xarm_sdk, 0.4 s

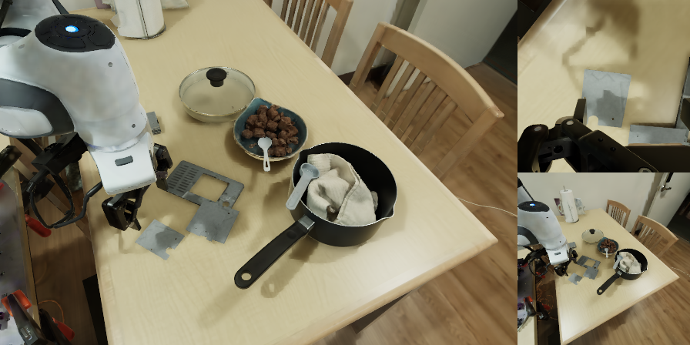R 332 -28 67, -1 1 -100, 71 71 0, 87. Camera 372 -392 586, 27 55 -79, 92 -40 4
arm.set_servo_cartesian([331.9, -28.5, 67.4, 179.9, -0.6, 135.1])
arm.set_gripper_position(845)

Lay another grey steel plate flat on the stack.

arm.set_servo_cartesian([330.6, -65.3, 15.2, 180.2, -0.1, 127.7])
arm.set_gripper_position(850)
